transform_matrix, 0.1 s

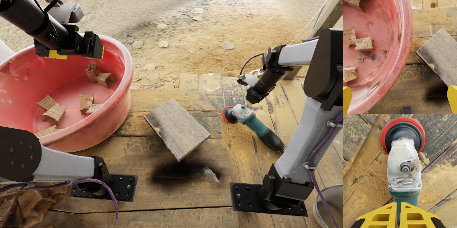R 392 -293 192, 7 8 -99, 68 -74 -1, 0. L 279 297 496, 47 -2 -89, -2 -100 1, 93. Camera -79 8 751, 56 7 -82, 8 -100 -4
right matrix: 0.732 0.677 0.074 0.392 0.673 -0.736 0.081 -0.293 0.110 -0.009 -0.994 0.192; gripper: 0.000
left matrix: 0.885 -0.020 0.465 0.279 -0.011 -1.000 -0.021 0.297 0.465 0.014 -0.885 0.496; gripper: 0.093

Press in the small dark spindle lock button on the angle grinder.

right matrix: 0.660 0.748 0.077 0.410 0.745 -0.664 0.065 -0.292 0.100 0.014 -0.995 0.177
